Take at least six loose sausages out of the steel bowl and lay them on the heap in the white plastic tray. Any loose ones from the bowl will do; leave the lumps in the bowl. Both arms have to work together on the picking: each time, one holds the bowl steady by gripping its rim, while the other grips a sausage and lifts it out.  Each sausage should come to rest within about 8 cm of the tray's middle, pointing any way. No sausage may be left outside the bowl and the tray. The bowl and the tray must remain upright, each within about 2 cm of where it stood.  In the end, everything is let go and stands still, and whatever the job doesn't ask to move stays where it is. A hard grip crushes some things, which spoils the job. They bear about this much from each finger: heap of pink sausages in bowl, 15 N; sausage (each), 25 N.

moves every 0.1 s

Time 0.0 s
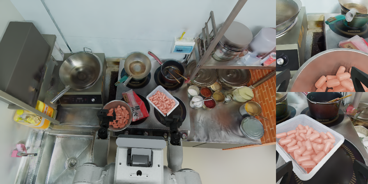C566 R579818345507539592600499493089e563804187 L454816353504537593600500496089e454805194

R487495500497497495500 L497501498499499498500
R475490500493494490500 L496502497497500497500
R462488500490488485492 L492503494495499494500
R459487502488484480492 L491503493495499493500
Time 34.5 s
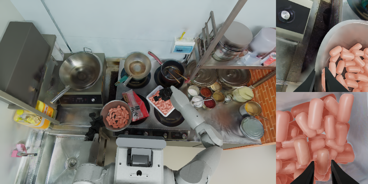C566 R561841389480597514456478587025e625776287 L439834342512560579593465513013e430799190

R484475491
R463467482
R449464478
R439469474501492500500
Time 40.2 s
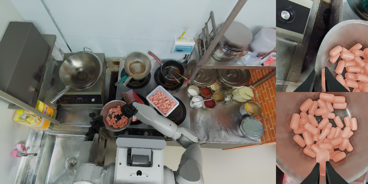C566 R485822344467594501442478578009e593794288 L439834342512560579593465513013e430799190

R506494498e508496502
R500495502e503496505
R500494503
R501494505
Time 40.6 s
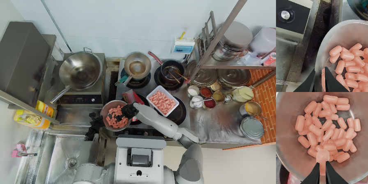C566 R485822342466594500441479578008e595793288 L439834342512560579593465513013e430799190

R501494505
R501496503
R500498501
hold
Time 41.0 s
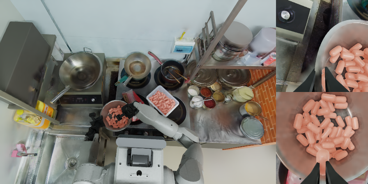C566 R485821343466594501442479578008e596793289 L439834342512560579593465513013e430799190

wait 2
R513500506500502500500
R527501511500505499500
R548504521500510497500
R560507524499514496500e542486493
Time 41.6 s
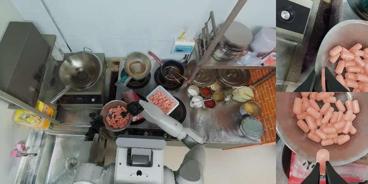C566 R494820348467595503447479582008e601791288 L439834342512560579593465513013e430799190

R564509524499517495500e544485491
R566509525500519495500
R563507527501519496500
R562509523500518496500
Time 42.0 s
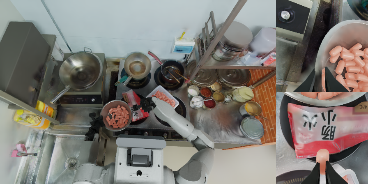C566 R523822359475596512472481594008e617786282 L439834342512560579593465513013e430799190

R561513520499516497500
R562514521500514498500
R564516523500509498500
R563518522499504498500
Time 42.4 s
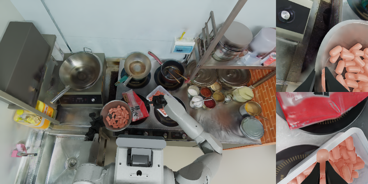C566 R547826368479597515487482598008e626783276 L439834342512560579593465513013e430799190

R553525519
R544531515
R523528506
R506523498
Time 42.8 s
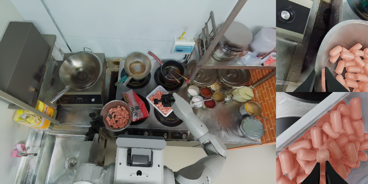C566 R563836373481597515489483598008e630781273 L439834342512560579593465513013e430799190

R497511497
R496504498
R498502499
R499502499
R498501499
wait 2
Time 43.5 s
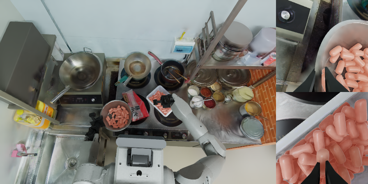C566 R562837372480597515488483598008e630782272 L439834342512560579593465513013e430799190

R499501500500500500518
R499501500500500500518
R499500500500500500510
hold
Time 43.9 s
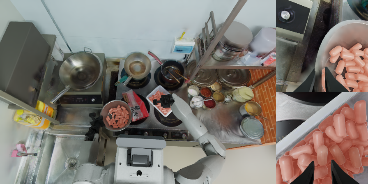C566 R561837372480597515488483598025e630782272 L439834342512560579593465513013e430799190

hold
hold
R492489496
R483478492
R462472485
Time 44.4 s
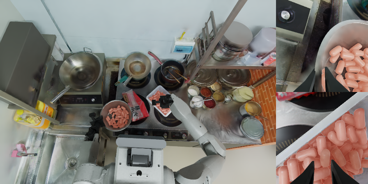C566 R557833370481597514489484598025e629782273 L439834342512560579593465513013e430799190

R446470483501498500500
R433475480500486500500
R431480479499476499500
R438483484499471499500
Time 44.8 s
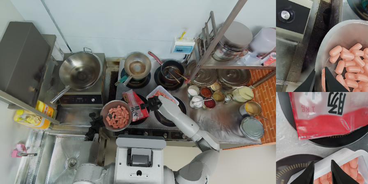C566 R532827361480598507466486593025e621783282 L439834342512560579593465513013e430799190

R445485489500470500500
R450489490500469501500
R453493489499469501500e476489532
R454496487498469502500e476487532
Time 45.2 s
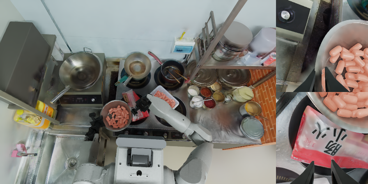C566 R512825354478597495429487569025e611782293 L439834342512560579593465513013e430799190

R455494491499469503500
R455494493500469504500
R454499488499469505500
R451504484498469506515e467490525
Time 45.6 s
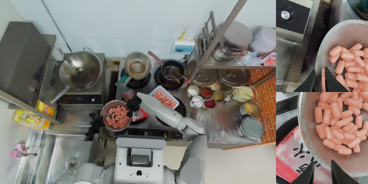C566 R494825350476596483407482532028e599780303 L439834342512560579593465513013e430799190

R450506483498470506515e465488525
R449505488500472507508
R445504489500474508500
R451512485499481506500
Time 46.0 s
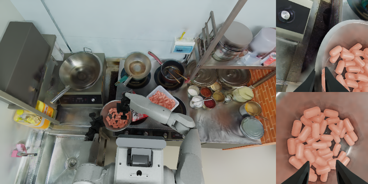C566 R474828345476593473404473495039e585778310 L439834342512560579593465513013e430799190

R459519482499488504500
R476521487499495502500e481502501
R491523492e492502500
R499519498
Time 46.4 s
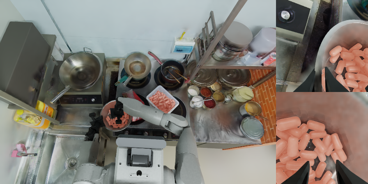C566 R465837338475592469405470487039e577780310 L439834342512560579593465513013e430799190

R498513501
R497510498
R497508497
R499505498
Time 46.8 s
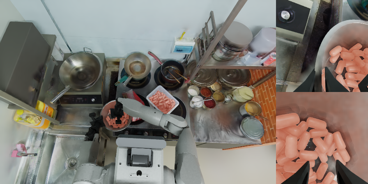C566 R464840339475592470405471488039e576781309 L439834342512560579593465513013e430799190

R501502500
hold
hold
R498509497
R496517494499501501500
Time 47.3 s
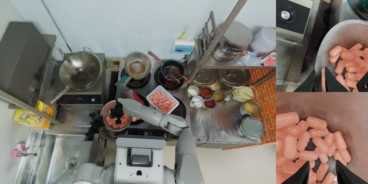C566 R464842339475592470405470488039e575781309 L439834342512560579593465513013e430799190

R495523490
R495525488
R495521491
R494516493
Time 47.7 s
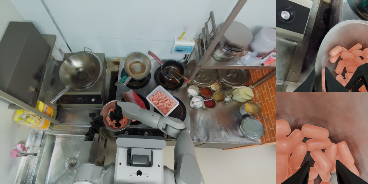C566 R462851335474592469405470489039e573784306 L439834342512560579593465513013e430799190

R496511496e497499501
R498507497e499497504
R500503500501500500495
R500500503501500500495
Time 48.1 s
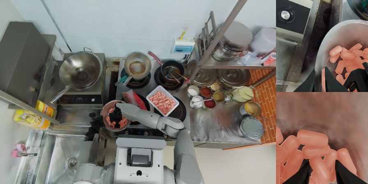C566 R460853333474591469406469489035e572784306 L439834342512560579593465513013e430799190

R501500502500500500490
R501501502500500499490
R501500502500500499490
R501500502501500499490
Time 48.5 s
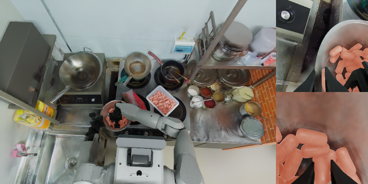C566 R460853334474591469406469489020e572784306 L439834342512560579593465513013e430799190

R501500501500500500490
R501501500500500500491
R501501500500500500493
hold
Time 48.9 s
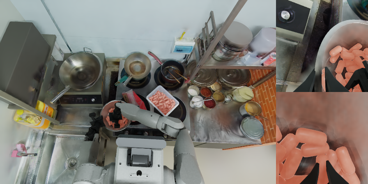C566 R460853334474591469406469489009e572784306 L439834342512560579593465513013e430799190

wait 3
R501495502
R503489504
R509477508500502499500
R513467512500504499500
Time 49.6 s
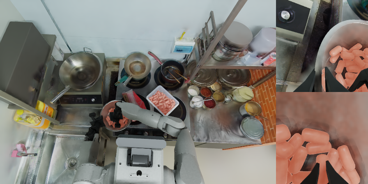C566 R463849335475592469405471490009e575783307 L439834342512560579593465513013e430799190

R517462515501516498500
R522464514502526496500
R524471507501530496500
R524478502500530496500
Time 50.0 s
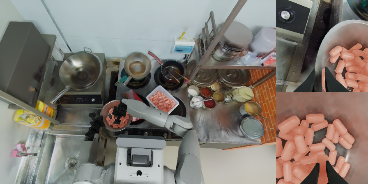C566 R469835341471594481405475519009e584781308 L439834342512560579593465513013e430799190

R522482500499530497500
R521481501499530498500
R522479504499530500500
R524477504499530500500
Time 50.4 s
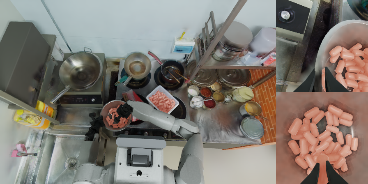C566 R478826343468594494425478563008e594783301 L439834342512560579593465513013e430799190

R525481504499525501500
R524484503499520501500
R515492501499510501500
R506497499
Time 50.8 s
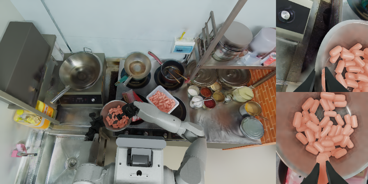C566 R486821344467594501442478579009e602784297 L439834342512560579593465513013e430799190

R500499498
R499499499
hold
R499499499
hold
R511500506500503500500
R524500514499505500500
